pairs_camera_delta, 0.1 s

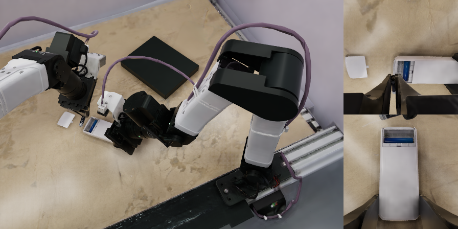R -146 55 799, -78 4 63, 33 -82 47, 54. L -242 -10 791, 9 23 97, 96 25 -14, 9. Camera 731, -1 -52 -86

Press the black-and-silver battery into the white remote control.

R: position x=+0 y=+0 z=+0 rotation rx=+0.0 ry=-0.1 rz=+0.0 grip=-41 | L: position x=+11 y=-2 z=+5 rotation rx=+1.1 ry=+2.0 rz=+1.1 grip=-9
